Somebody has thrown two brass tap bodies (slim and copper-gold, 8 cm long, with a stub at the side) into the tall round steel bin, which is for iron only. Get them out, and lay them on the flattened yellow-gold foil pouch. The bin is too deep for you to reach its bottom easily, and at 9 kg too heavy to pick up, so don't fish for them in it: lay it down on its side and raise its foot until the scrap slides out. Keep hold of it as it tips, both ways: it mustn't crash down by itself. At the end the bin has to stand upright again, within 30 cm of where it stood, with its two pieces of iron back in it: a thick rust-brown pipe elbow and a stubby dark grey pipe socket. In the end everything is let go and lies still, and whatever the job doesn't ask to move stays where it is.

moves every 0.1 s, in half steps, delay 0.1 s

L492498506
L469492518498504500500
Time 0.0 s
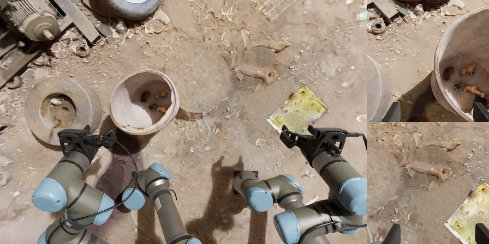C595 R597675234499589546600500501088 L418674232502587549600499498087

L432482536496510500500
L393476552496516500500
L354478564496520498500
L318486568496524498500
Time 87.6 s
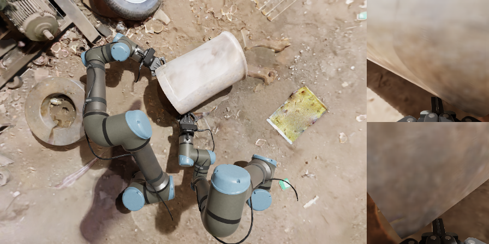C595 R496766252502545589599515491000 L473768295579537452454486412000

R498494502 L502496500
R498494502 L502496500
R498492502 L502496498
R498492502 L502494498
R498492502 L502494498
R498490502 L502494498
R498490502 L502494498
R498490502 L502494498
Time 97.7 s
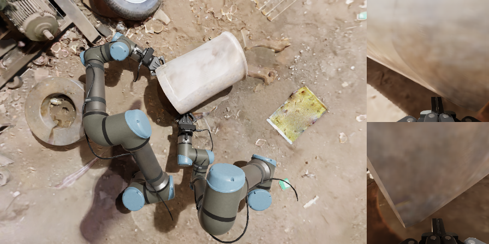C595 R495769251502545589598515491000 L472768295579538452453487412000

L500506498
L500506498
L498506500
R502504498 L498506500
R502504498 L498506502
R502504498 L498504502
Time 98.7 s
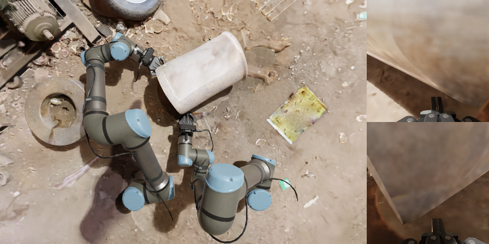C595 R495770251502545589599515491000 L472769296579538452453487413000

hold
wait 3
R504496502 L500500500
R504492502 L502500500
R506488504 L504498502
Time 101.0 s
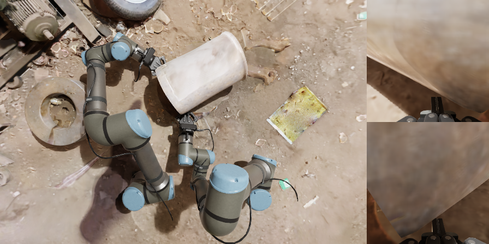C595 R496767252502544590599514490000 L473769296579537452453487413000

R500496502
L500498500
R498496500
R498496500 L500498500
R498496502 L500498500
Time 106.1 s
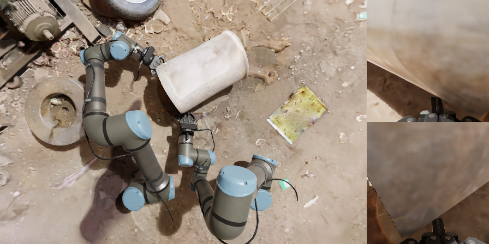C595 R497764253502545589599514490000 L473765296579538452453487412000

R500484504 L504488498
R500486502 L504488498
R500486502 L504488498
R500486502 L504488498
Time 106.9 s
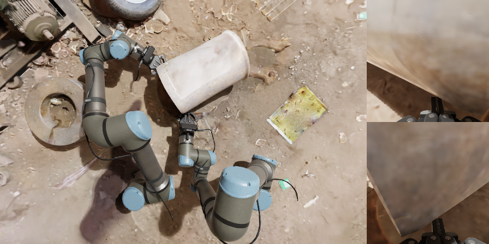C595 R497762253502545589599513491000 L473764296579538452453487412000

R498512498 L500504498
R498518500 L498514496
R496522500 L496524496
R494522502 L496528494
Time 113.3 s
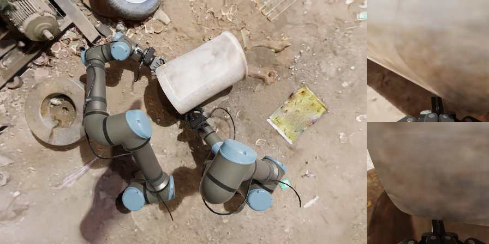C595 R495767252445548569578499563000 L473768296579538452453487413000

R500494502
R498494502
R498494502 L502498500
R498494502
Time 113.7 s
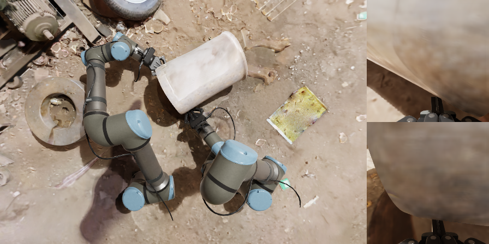C595 R495766252445548568578499563000 L473768296579538452453487413000

R498492502 L502496500
R498492502 L502496500
R498490502 L502496500
R498490504 L502496498
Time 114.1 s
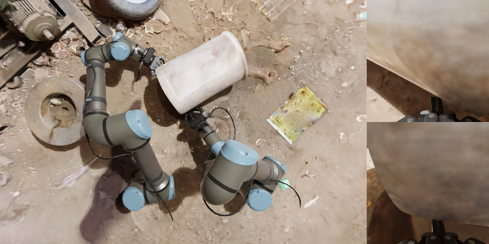C595 R495766252445548568578499563000 L473768296579538452453487413000

R498490504 L502494498
R498488504 L502494498
R498488504 L502494498
R498488504 L502494498
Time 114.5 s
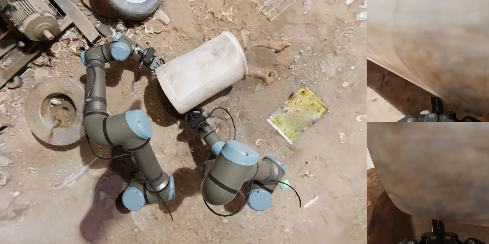C595 R495766252445549568578499563000 L473768296579538452453487412000

R498486504 L502492498
R498486504 L502492498
R498486504 L502492498
R498488504 L502492498
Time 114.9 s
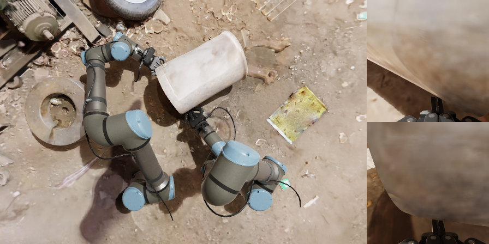C595 R495766252445549568578499563000 L473768296579538452453487412000

R498488504 L502492498
R498488504 L502492498
R498488504 L502492498
R498488504 L502492498
R498488504 L502492498
R498488504 L502492498
R498488504 L502492498
R498488504 L502492498
R498488504 L502492498
R498488504 L502492498
R498488504 L502492498
R498488504 L502492498
R498486504 L504490498
R498484504 L504490498
R498484504 L504488498
R498484504 L504488498
R498484504 L504488498
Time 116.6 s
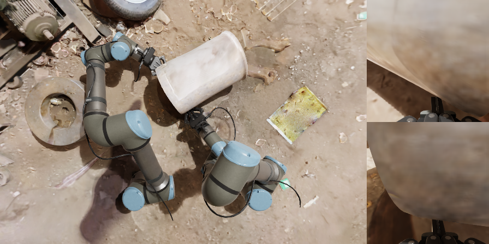C595 R495766252446549568578499563000 L473767296579538452453487412000

R498482504 L504488498
R498482504 L504488498
R498482504 L504486498
R498482504 L504488498
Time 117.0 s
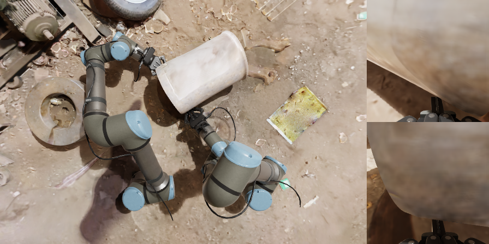C595 R495765252446549568578499563000 L473767296579538452453487412000

R498482504 L504488498
R498484504 L504488498
R498482504 L504488498
R498482504 L504488498
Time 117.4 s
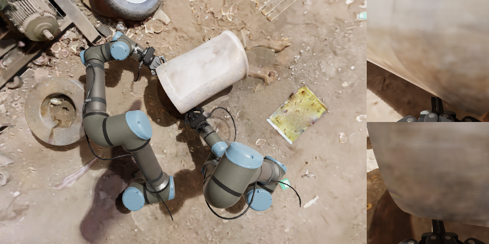C595 R495764252446549568578499563000 L473766296579538452453487412000

R498482504 L504486498
R498482504 L504488500
R498482504 L504488498
R498482504 L504488498
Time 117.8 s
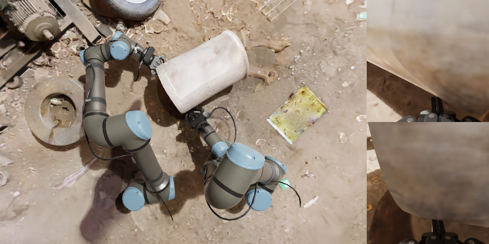C595 R495763252446549568578499563000 L473765296579538452453487412000

R500484504 L504488498
R500482504 L504488498
R500482504 L504486498
R498482504 L504486500
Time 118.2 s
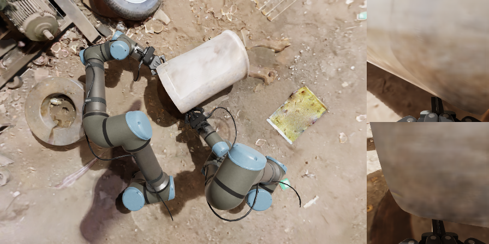C595 R495763252445549568578499563000 L473764296579538452453487412000

R498482504 L504486500
R498482504 L504488500
R500482504 L504488498
R500482504 L504488498
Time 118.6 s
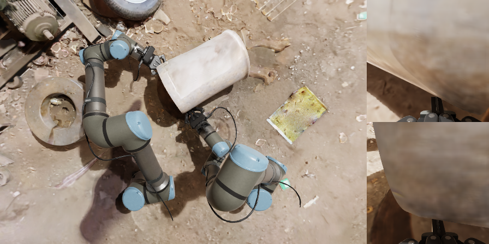C595 R495762252446549568578499563000 L473763296579538452453487413000

R500482504 L504486498
R498484504 L504488498
R498484504 L504488498
R500482504 L504488498
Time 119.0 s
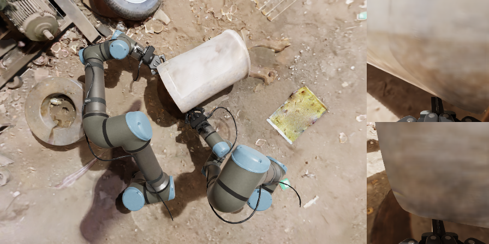C595 R495761252445549568578499563000 L474763296579538452453487412000

R500482504 L504486500
R500482504 L504486500
R498482504 L504486500
R500500500500500500500 L500500500
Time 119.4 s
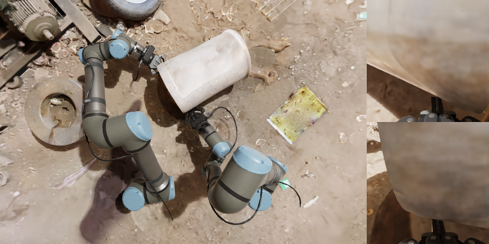C595 R496760252445549568578499563000 L474762296579538452453487413000

L500500500
R496500502 L498514500
R492500504 L496522498
R488502507504502506500 L496526496
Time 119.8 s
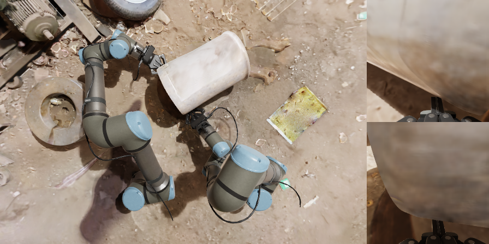C595 R496763251446551567577498563000 L473763297579538452453487412000

R492506502 L498518494
R496494500 L500506496
R498484500 L500500500
R496496498 L498508498
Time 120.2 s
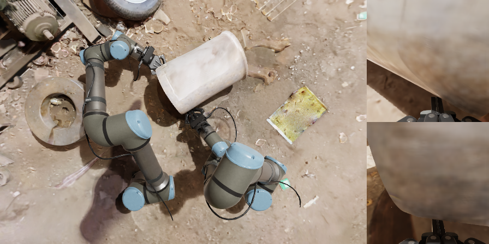C595 R496765251446551567578499563000 L473766297579538452453487412000

R492506500 L496518498
R488512499 L496528496
R490510499 L496524498
R498508498 L496514498
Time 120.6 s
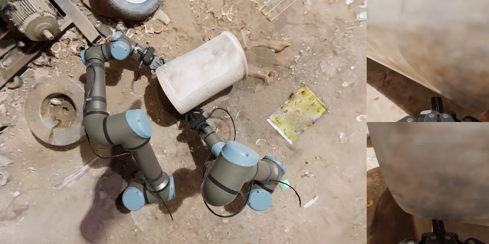C595 R494766251445549568578500563000 L473768296579538452453487413000

L496506500
L496506500
L498506500
L498506500
L498504500
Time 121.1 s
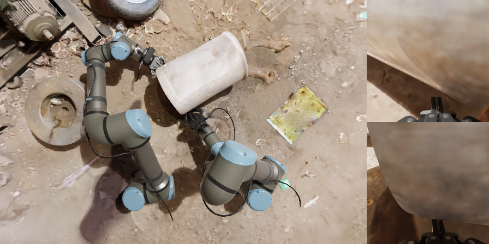C595 R494767251445549568578500563000 L472769296579538452453487413000

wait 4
R502500502 L502498500
R504500502502500500500 L504496498
R506500502 L504494498
R506500502504500502500 L506492498
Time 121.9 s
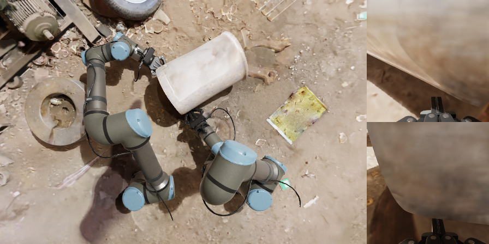C595 R495767251445548568578499563000 L472770296579537452453487413000

R504500502 L504490500
L504492500
L502494500
R500498504 L502494500
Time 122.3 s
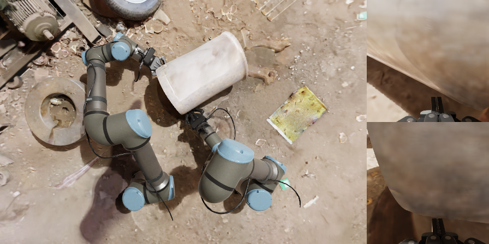C595 R495767251445547569578499563000 L473769296579537452453487413000

R500496504 L502492498
R498494504 L502494498
R498496502 L502496498
R498496502
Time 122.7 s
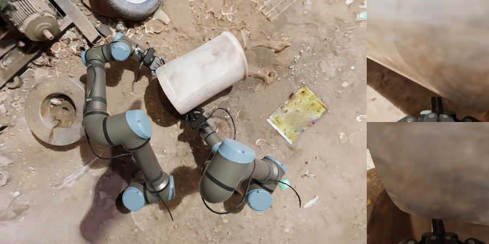C595 R495767252445547569578499563000 L473768295579537452453487413000

L502496500
R500496500 L502496500
R498494500 L502496500
R498494502
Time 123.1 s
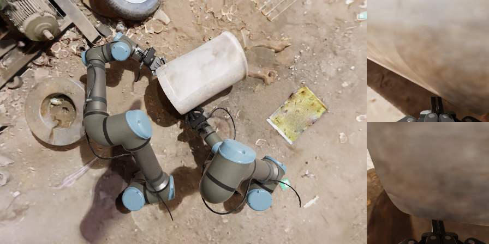C595 R495767252445547569578499563000 L473768295579538452453487413000

R498494502
R498494502 L500498498
R498494500
R498494502 L500496498
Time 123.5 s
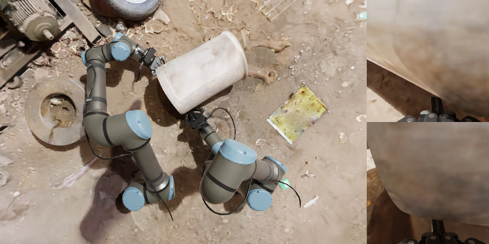C595 R495766252445547569578499563000 L473768295579538452453487413000

R498492502 L500496498
R498492502 L502496498
R498492502 L502496498
R498490502 L502494498
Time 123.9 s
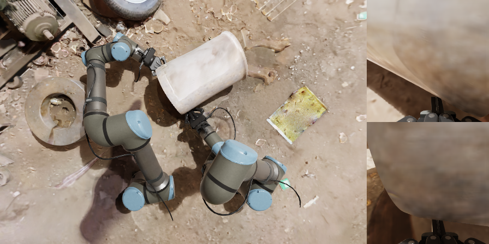C595 R495766252445548569578499563000 L473768295579538452453487412000

R498490502 L502494498
R498490502 L502494498
R498488504 L502494498
R498488504 L502494498
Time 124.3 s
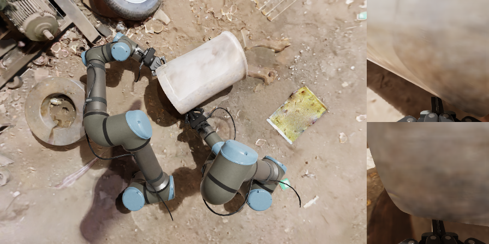C595 R495766252445548569578499563000 L473768295579538452453487412000

R496488504 L502492496
R496486504 L502492496
R496486504 L502492496
R496486504 L502492496
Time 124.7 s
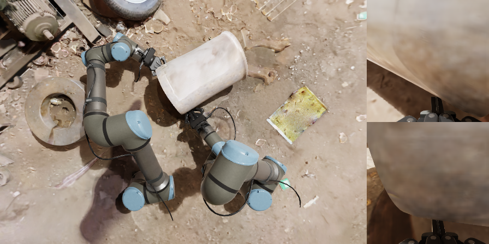C595 R495766252445549568578498563000 L473768295579538452454487412000

R498486504 L504492496
R498486504 L504492496
R496488504 L502492496
R496488504 L502492496
R496488504 L502492496
R498488504 L502492496
R498488504 L502494496
R496488504 L504494496
R496488504 L504492496
R496488504 L502492496
R498488504 L502492496
R498488504 L502494496
R498486504 L504492496
R498486504 L504492496
R498486504 L504490496
R498484504 L504490496
R498484504 L504490498
R498484504 L504490498
R498484504 L504488498
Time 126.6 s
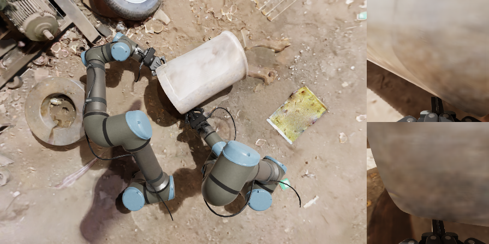C595 R495766252445549568578499563000 L473767295579538452454487412000

R498484504 L504490498
R498482506 L504488498
R498482506 L504488498
R498482506 L504488498
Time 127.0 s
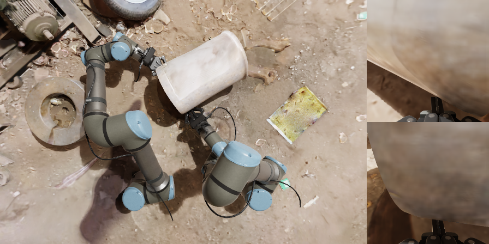C595 R495765252445549568577499563000 L473767295579538452454487412000

R498482504 L504488498
R498482504 L504488498
R498482504 L504488496
R498482504 L504488498
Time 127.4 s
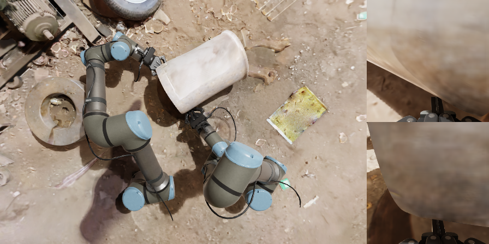C595 R495764252445549568578499563000 L473766296579538452454487412000

R498482504 L506488498
R498482504 L504488498
R498482504 L504488498
R498482504 L506488496
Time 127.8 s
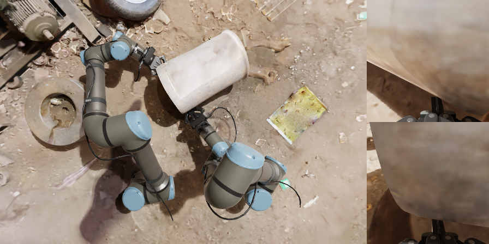C595 R495763252445549568578499563000 L474765296579538452454487412000

R498482504 L506486498
R498482504 L506488498
R500482504 L506488498
R500482504 L506488496
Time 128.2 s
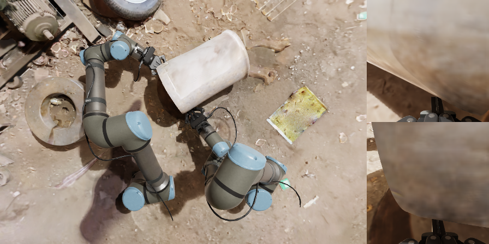C595 R495762252445549568578499563000 L474764296579538452454487412000

R498482504 L506486498
R498484506 L506486498
R498482506 L506488498
R500482506 L506488498
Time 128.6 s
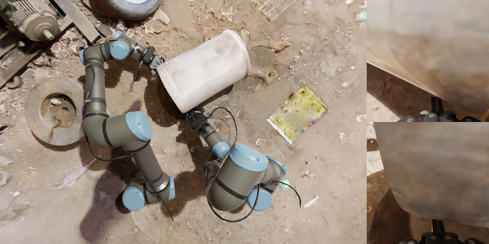C595 R496762252445549568578499563000 L474763296579538452454487412000

R500482506 L506486498
R500482504 L506486496
R500482504 L506486496
R500482504 L506488496
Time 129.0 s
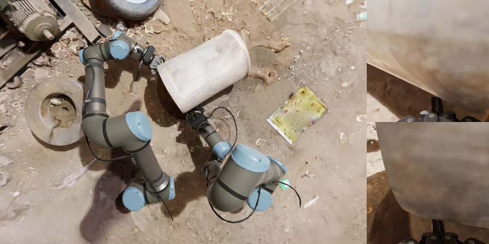C595 R496761252445549568577499563000 L474762296579538452454487412000

R500482506 L506488498
R500482506 L506488498
R500482506 L506486498
R500482504 L506488498
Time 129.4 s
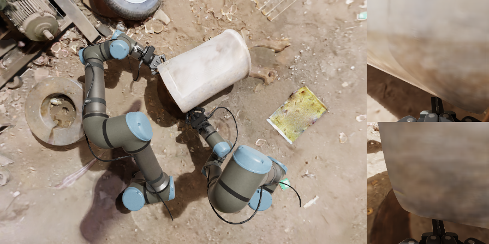C595 R496760252445549568577499563000 L474762296579538452454487412000

R500482504 L506486498
R500482506 L506486498
R500482506 L506486498
R500482506 L506486498
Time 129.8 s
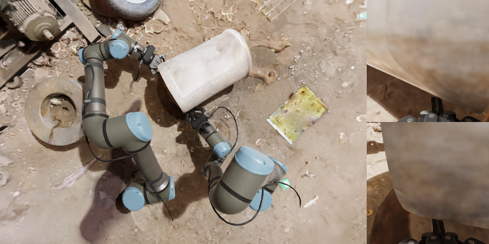C595 R496759252445549568577499563000 L474761296579538452454487412000

R500482506 L506488498
R500482506 L506488498
R500484504 L506488498
R500482504 L506486498
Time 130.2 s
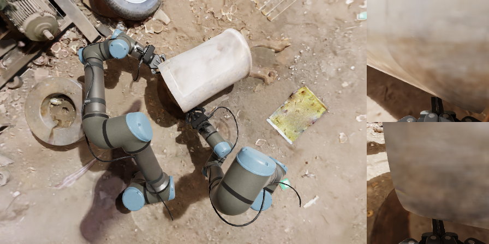C595 R496758253445548568577499563000 L474760296579538452454487412000

R500484504 L506486498
R500482506 L506486498
R500482506 L506488498
R500482506 L506486498
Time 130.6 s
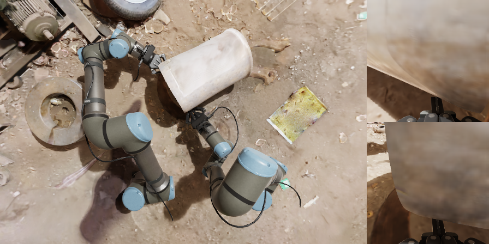C595 R496757253445549568577499563000 L475759296579538452454487412000

R500482504 L506486498
R500484504 L506488496
R500486504 L506490496
R498488504 L506492498
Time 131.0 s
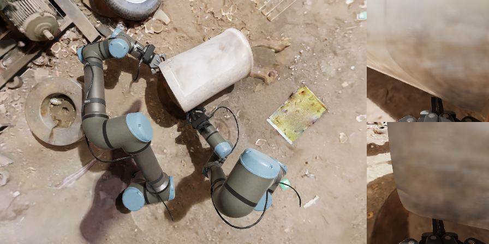C595 R497757253445548568578499563000 L475758296579538452454487412000

R498488504 L506492498
R498488504 L506492498
R498488504 L506494496
R498488504 L506494498
R498488504 L506494498
R498488504 L506494498
R498488504 L506494496
R498488504 L506494496
R498488504 L506494498
R498488504 L506494498
R498488504 L506492498
R498486504 L506492498
R498486504 L506492498
R498484504 L506490498
R498486504 L506490496
R500484504 L506490496
R500484504 L506490498
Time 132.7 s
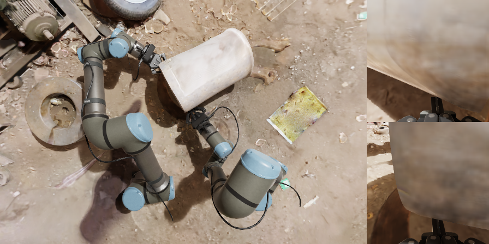C595 R497756253445548568578499563000 L475758296579538452454487412000

R500482504 L506488498
R498484506 L506488498
R498484506 L506488498
R498484506 L506488498
